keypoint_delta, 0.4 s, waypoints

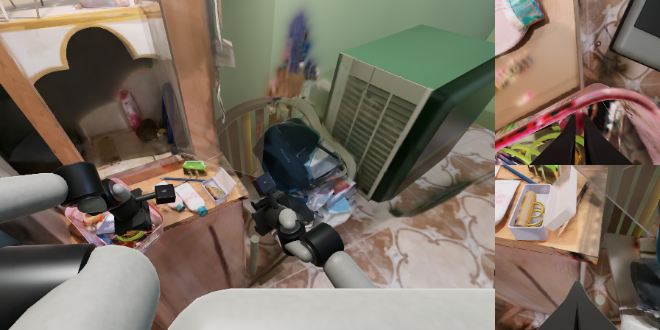R 13 554 386, -53 49 69, 79 0 61, 0. L -258 553 319, 16 98 9, 37 2 -93, 7. Base. Camera 581, -1 72 69, 100 1 0

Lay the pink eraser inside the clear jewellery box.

R508496504 L490472492498501503501501494 B500500498
